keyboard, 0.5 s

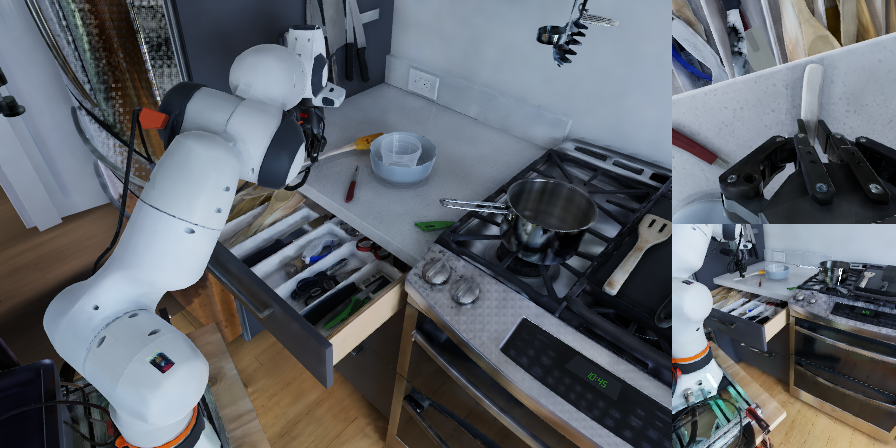R -69 685 1057, 0 100 0, -47 0 88, 18. Camera 720, 0 66 75, 100 1 0

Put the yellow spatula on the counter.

> d1 f13 w1 x18
